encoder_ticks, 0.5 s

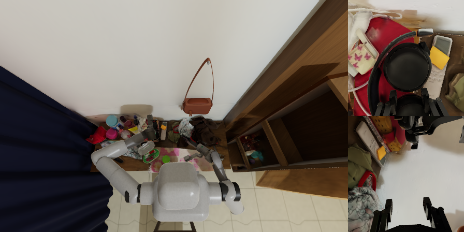R joints -24 23 -11 -123 -73 -27 23, 352 -44 191, 62 71 -34, 23 26 94, 49. L joints -73 53 96 -109 -137 13 67, 432 202 135, 38 4 -93, 16 -99 2, 38. Camera 79 17 1323, 37 1 -93, -2 -100 -2
1775,2305,1923,648,1218,1737,2312,49,1212,2654,3135,802,488,2191,2813,38

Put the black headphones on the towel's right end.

1775,2305,1923,648,1218,1737,2312,50,1102,2622,3248,814,559,2297,2557,27
